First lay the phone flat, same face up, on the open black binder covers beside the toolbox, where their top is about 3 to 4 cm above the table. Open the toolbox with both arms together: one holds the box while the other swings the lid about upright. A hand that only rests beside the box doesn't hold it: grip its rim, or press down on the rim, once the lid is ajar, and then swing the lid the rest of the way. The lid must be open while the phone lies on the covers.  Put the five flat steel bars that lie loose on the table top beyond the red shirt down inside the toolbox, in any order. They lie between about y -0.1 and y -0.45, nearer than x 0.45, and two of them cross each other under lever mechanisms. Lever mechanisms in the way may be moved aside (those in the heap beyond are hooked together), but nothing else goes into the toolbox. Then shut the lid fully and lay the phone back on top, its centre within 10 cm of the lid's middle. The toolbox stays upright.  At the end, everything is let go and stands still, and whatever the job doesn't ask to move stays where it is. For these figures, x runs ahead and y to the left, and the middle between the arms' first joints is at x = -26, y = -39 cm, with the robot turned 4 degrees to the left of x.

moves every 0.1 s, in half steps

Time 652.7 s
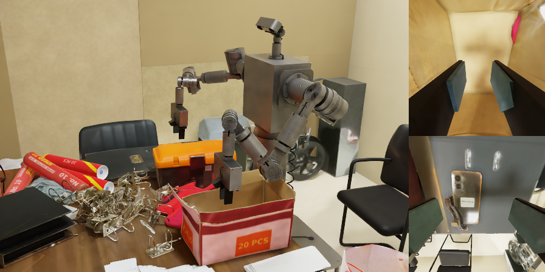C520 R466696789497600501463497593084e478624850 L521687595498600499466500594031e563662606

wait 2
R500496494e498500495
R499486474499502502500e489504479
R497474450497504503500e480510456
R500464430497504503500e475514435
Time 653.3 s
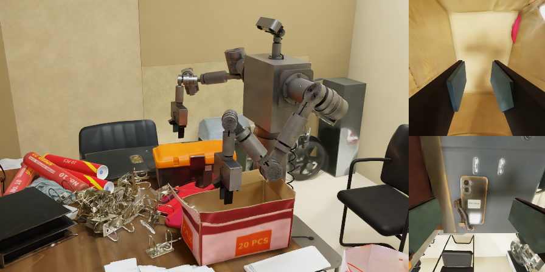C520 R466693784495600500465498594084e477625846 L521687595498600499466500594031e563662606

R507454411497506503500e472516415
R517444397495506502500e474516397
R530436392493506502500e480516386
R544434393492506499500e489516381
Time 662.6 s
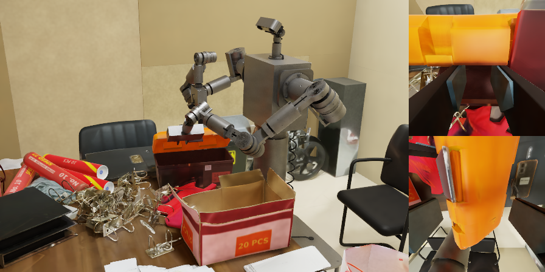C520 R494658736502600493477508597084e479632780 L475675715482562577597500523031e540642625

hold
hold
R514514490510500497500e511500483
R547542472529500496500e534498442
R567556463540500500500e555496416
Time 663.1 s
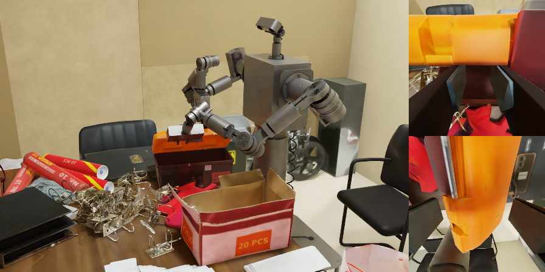C520 R500663732503600508477493597084e483631773 L475675715482562577597500523031e540642625

R555542473533500504500e548496433
R526518488514500503500e524498469
R505502498
hold
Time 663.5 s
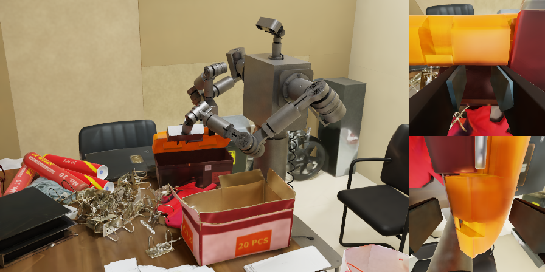C520 R506667729502598517477484596084e489631765 L475675715482562577597500523031e540642625

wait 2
R499510504508500501500e505498493
R496526511524500505500e513494481
R496526511526500505500e516494480
R496512505512500502500e508496490
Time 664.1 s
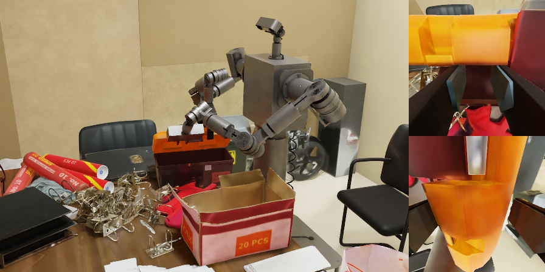C520 R505671731499595530479471593084e491630763 L475675715482562577597500523031e540642625

hold
hold
hold
hold
L504510501502502501500e501500496
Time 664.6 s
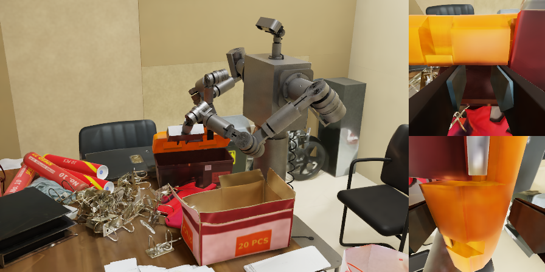C520 R505672731499595531478470593084e491630763 L475675716482561577597500523031e540642625

L511534504504506501500e502500488
L515562499506508500500e504500478
L512582485509504499500e504500472
L501588468506496500500e507502469
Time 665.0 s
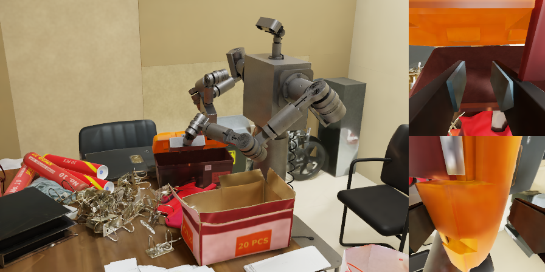C520 R505672731499595531478470593084e491630763 L477688715485556581598499519031e540642621

L493578461501492503500e505502474
L492554469499494502500e504500484
L497522484e500500494
L501504496
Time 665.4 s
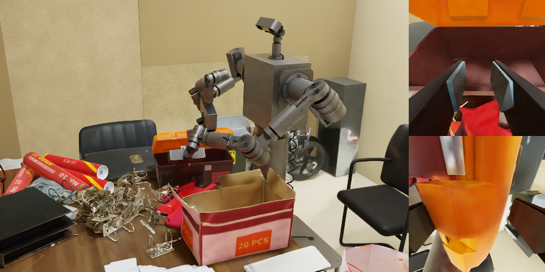C520 R505672731499595531478470593084e491630763 L476698709481556581597500522031e541642618

hold
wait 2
L500506500e499500504
L504520501e499502508
L506520502500502500500e498502510
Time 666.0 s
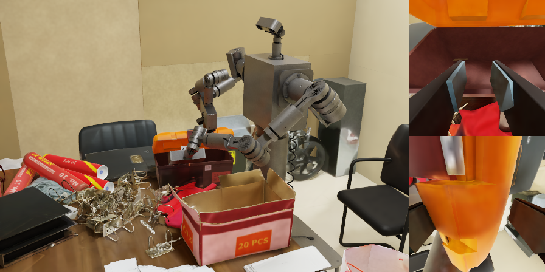C520 R505672731499595531478470593084e491630763 L476698710481555581597500523031e541643618

L504510501e497496507
L502504501
L501504498
L501504498
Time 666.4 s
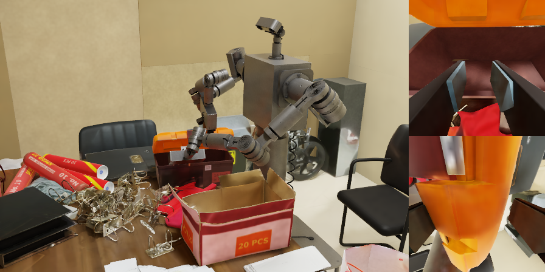C520 R505672731499595531478470593084e491630763 L476698711481554582597500522031e541643619

L503504499
L501504498
L501504498
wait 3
L501504498
L501504498
hold
L503504499
L503506499e499500502
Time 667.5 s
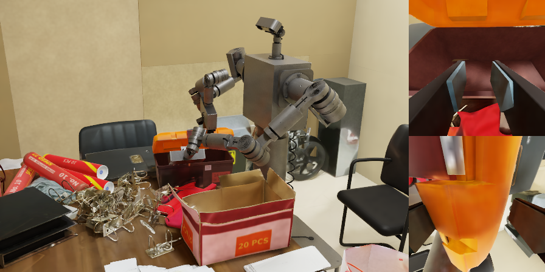C520 R505672731499595531478470593084e491630763 L476699711481554582597500522031e541643619

L501510498e499498504
L501510498e497496503
L501508498e497498503
L501506498
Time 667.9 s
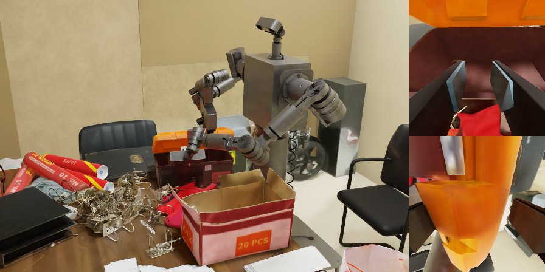C520 R505672731499595531478470593084e491630763 L476699711481554582597500522031e541643619

L503506497
L506528485494502498500
L501506496
L501504498
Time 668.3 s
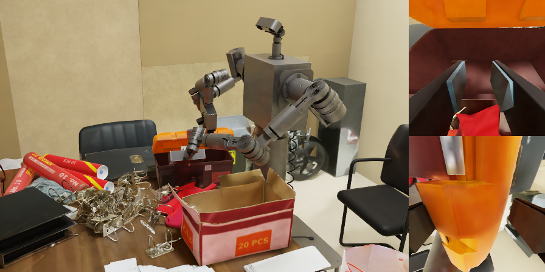C520 R505672731499595531478470593084e491630763 L476699712482554582598500522031e541643620

L504526484
L501508496
L501506498
L500504496
L501504496
L501506498
L501506496
L501504496
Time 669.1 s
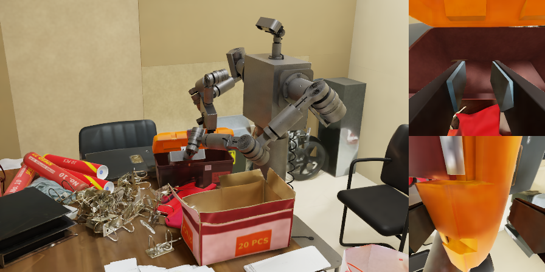C520 R505672731499595531478470593084e491630763 L476699712482554582598500522031e541643620

L500504496
R499500504498500499500e495502507 L500506496
R495494513489500494500e478504526 L501504498
R491486524481502489500e458506555 L501504498
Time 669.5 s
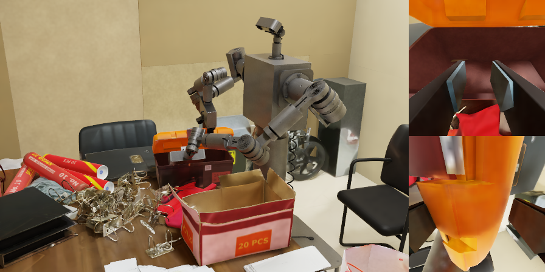C520 R505671733502597525477476594084e488631767 L476699712482554582598499521031e541643620

R486480537473504486500e448508577 L501506496
R484474549469502486500e447508591 L501506496
R484470556470502489500e450506599 L501504496
R488470555474504495500e462502590 L501504496
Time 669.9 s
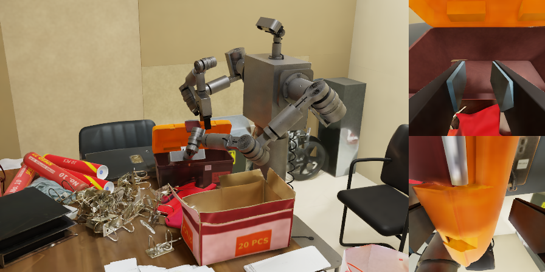C520 R502665743512599504477499597084e478632785 L476699712482554582598500522031e541643620

R491476548477504498500e471500577 L500506496
R493486530485502499500e484500549 L499506497
R497496514e496500518 L501504498
L501504496
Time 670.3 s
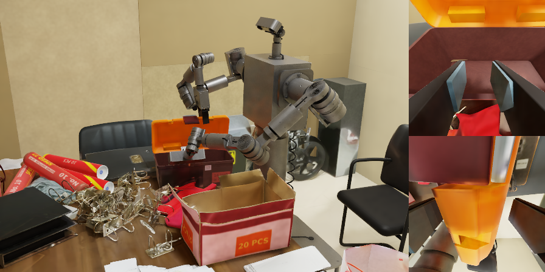C520 R500662749512599495479507598084e474632795 L476699712482554582598499522031e541643620

L501504496
L501506496
L501506496
L501504498
L499504497
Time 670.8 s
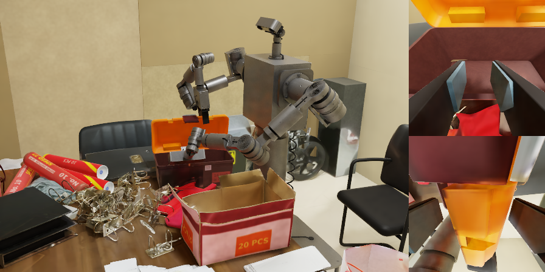C520 R500662749512599495479507598084e474632795 L476699712482554582598499522031e541643620

L501504496
L501504496
L501506496
L501506496
L501504498
L501504498
L500504496
R498500506e497498509 L501504496
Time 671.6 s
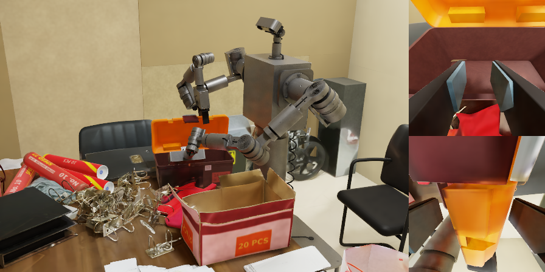C520 R501662749512599495479508597084e474632797 L476699712482554582598499522031e541643620

R490504522498498495500e490496543 L501506498
R481510544493498489500e484496588 L501506498
R477510562490498488500e485494620 L501504496
R481508570487500489500e497490635 L501504496
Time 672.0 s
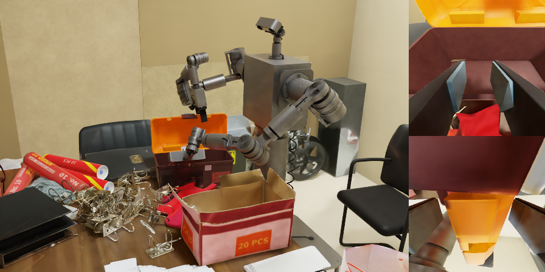C520 R498663759520597489477516596084e472631814 L476699712482554582598499522031e541643620

R484504571485502488500e507486641 L501504496
R486500565486502491500e518486628 L501504496
R492498550488504493500e522486602 L501506498
R495500530493504497500e517490564 L501504498
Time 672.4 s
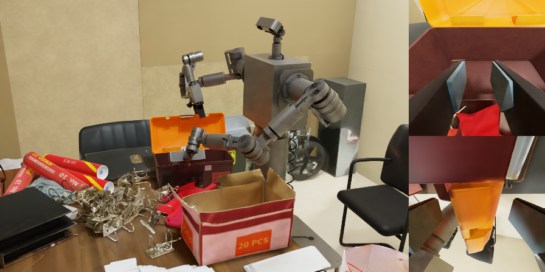C520 R496663770526594479480527594084e474628837 L476699711482554582598499522031e541643620

R497500514e507496526 L501504496
L501506496
L501504498
L501504498
L501506496
L500504496
L501504498
L501504498
L501504496
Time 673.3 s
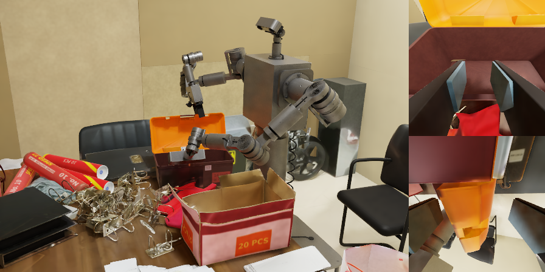C520 R495664771526594478480527594084e475628840 L476699711482554582598499522031e541643620

L501506496
L501506498
L501504498
L501504496
L501504496
L501498498e499498497
L502478501494502498500e495488496
L504456500489504496500e490476492
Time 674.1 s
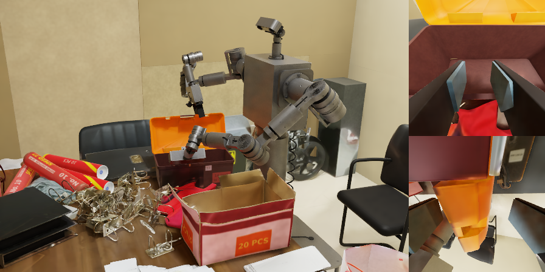C520 R495664771526594478480527594084e475628840 L477698710484558580598498521031e540642619

L503442499486502497500e486468491
L497438497483500500500e486466491
L496448494485498501500e488470493
L497464497491498501500e493480495
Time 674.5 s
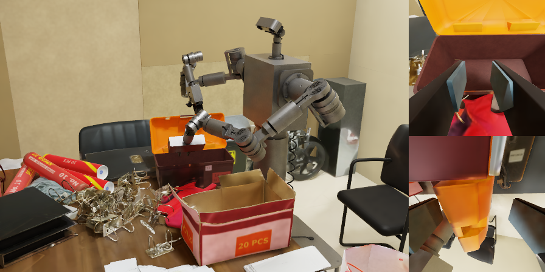C520 R495664771526594478480527594084e475628840 L477687709484567573598500521031e538636618

L498488499e497492497
hold
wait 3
R502500501e503504503
R503502503497502497500e508510512
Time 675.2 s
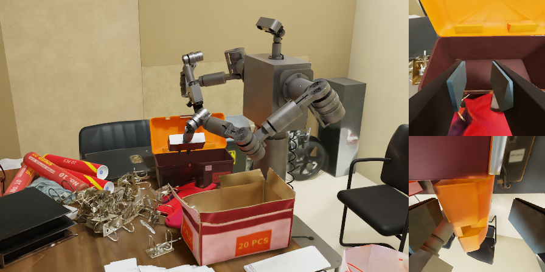C520 R496664771526594478480528594084e476628841 L477686709484567572598500522031e538635618

R504506508495508492500e516516525
R505508515494512487500e525522537
R507508522492514486500e532528546
R507510528491520484500e541530556
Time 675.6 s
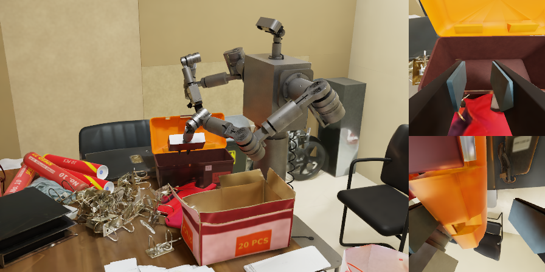C520 R497665774532589469492535593084e481633849 L477686709484567572598500522031e538635618

R505512534492524482500e551530564
R504512542492526482500e561526572
R503510550492530482500e571518578
R502508558493534485500e582510584
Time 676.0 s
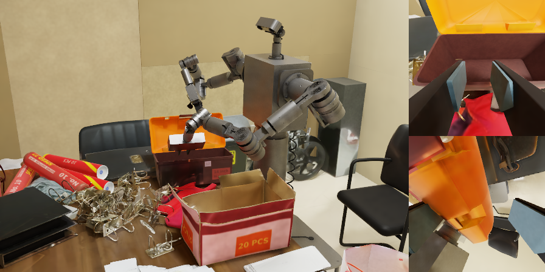C520 R498667783536582455516542590084e494637864 L477686709484567572598500522031e538635618

R498508568495534485500e588496584
R497504576498534489500e593480584
R495498583503536493500e594462580
R495494588507536494500e592444573
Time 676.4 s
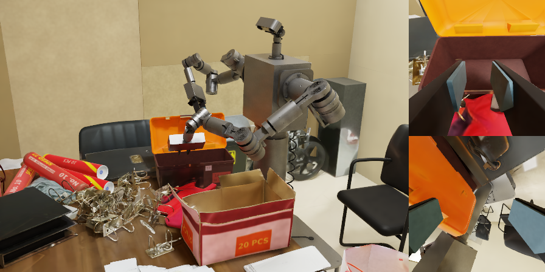C520 R497667800529580447541540582084e514631881 L477686709484567572598500522031e538635618

R491484593509534499500e589424565
R490474595515530501500e580406553
R486466591519524505500e564390539
R481456580521518508500e552378526
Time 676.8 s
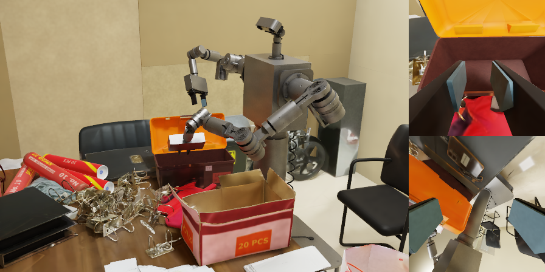C520 R494662817517584449556534576084e529615892 L477686709484567572598500522031e538635618

R479448569524512509500e534368511
R473442554525506514500e518360496
R472442534526498512500e495372479
R463440508524490511500e475374465
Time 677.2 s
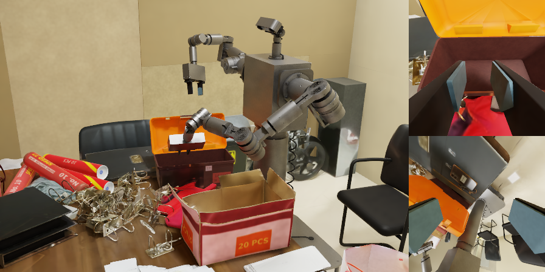C520 R488649828507593463556527578084e533586891 L477686709484567572598500522031e538635618

R463446484524482509500e455378449
R465456461521476508500e442392438
R467466439517472506500e431406427
R474480420514468503500e421424419
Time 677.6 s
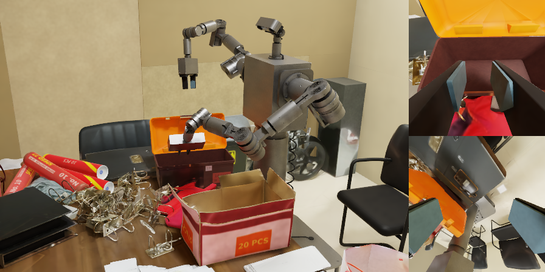C520 R479639818505598479538517591084e519562876 L477686709484567572598500522031e538635618

R484492406511464500500e413442412
R495504394506462496500e410460409
R506514385501462492500e410476409
R519522385497464490500e416492411
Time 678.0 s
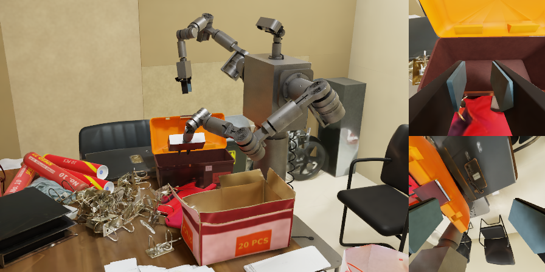C520 R478640795513598484512514598084e501554858 L477686709484567572598500522031e538635618

R531526388496464488500e421504415
R540526393494466487500e426516419
R546526400490470486500e435524427
R551524410490474486500e443526434
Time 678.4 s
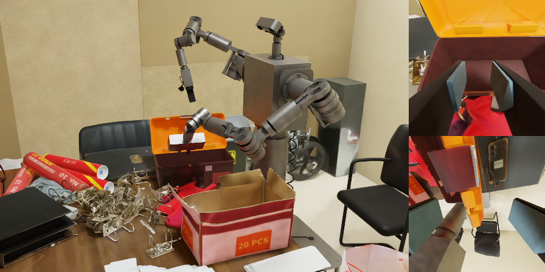C520 R487645772526595483490520597084e486557842 L477686709484567572598500522031e538635618

R550520423492478486500e453528442
R546516438492480486500e462526452
R540510451493484489500e472524462
R530508466495490492500e482518474
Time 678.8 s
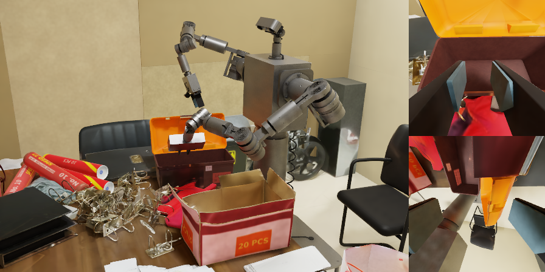C520 R496647760536591482479527594084e479561832 L477686709484567572598500522031e538635618

R518504481498496495500e490510486
R507502494e495504496
hold
hold
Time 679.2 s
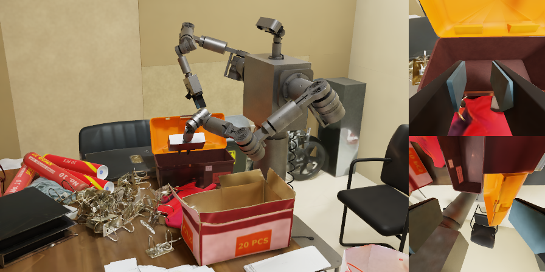C520 R497648758538591481479528594084e478563830 L477686709484567572598500522031e538635618

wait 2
R496502499e498502499
R485510490504508501500e494504487
R473522481510518502500e490506471
R460532475516526502500e486510457
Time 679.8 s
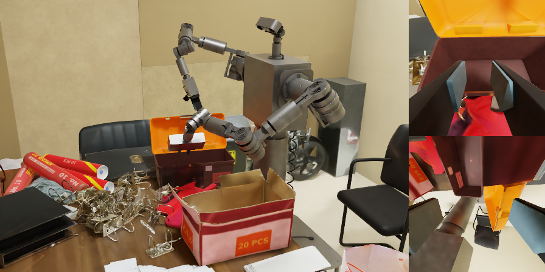C520 R493651755535592482488523597084e476564826 L477686709484567572598500522031e538635618

R452540467518532503500e482516444
R448548462519538505500e483520436
R441556457523542506500e485524426
R500500500500500500500
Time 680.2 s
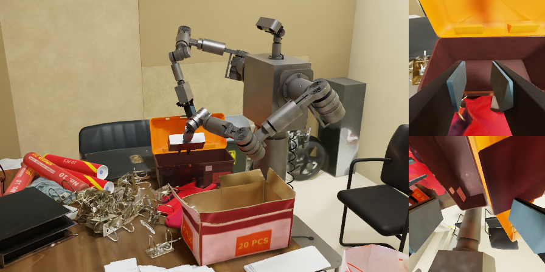C520 R486656750531594486510512599084e474566818 L477686709484567572598500522031e538635618

R500500500500500500500
R503492499505510498500
R506492500505510498500
R506494502e502496501
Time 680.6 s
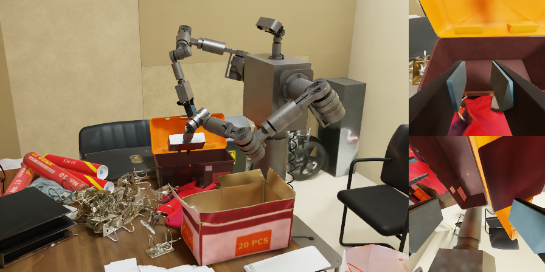C520 R486655750531594485512512599084e474565819 L477686709484567572598500522031e538635618

hold
hold
hold
R498492493
R497482486
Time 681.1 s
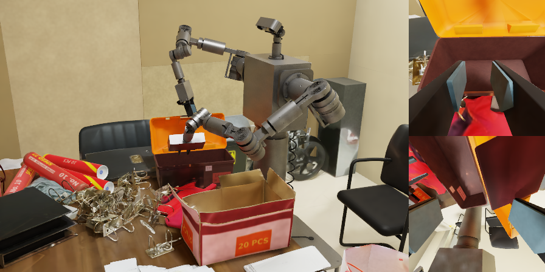C520 R486654750531594485513511599084e475564818 L477686709484567572598500522031e538635618

R496478482e517470472
R496480482e522464470
R487492482503506503500
R484504479505512504500
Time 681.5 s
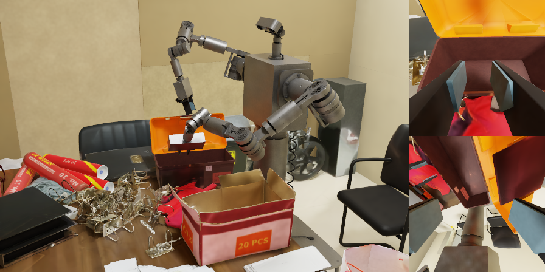C520 R484651746530594486516510598084e478559813 L477686709484567572598500522031e538635618

R484508479505514504500
R484508479504514506500e516480463
R488506485505510504500e516480468
R488504485505508504500
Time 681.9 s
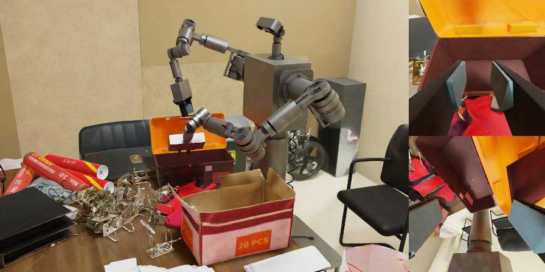C520 R481652742526595486524508597084e480557807 L477686709484567572598500522031e538635618

R484508479503512503500
R484510479505514504500
R484510481505512504500
R487508482503510503500
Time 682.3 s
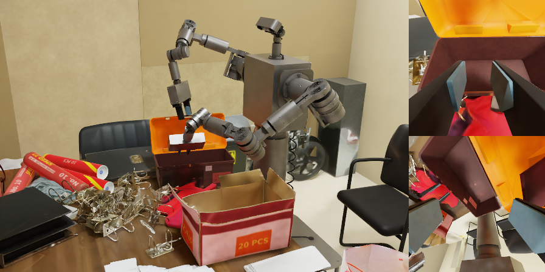C520 R478654738522597487533505594084e481557801 L477686709484567572598500522031e538635618

R487510484503512503500e509496471
R485512484505512504500
R483514483506512507500
R484516481504514506500
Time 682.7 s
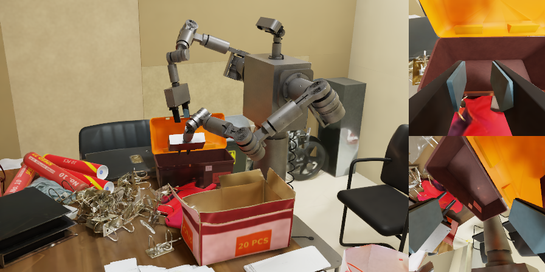C520 R475656735517598488542503590084e482557795 L477686709484567572598500522031e538635618

R490510488503510503500
R489512489504508501489
R488518487503510503489
R485522488505512504495
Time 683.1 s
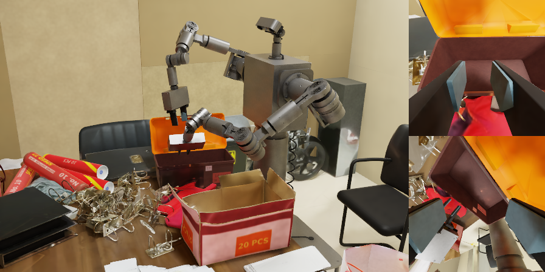C520 R472660732514598490550502587075e483559790 L477686709484567572598500522031e538635618

R485522488505512504500
R486520486503510503500
R490514492504506501500
R491518495504508501485
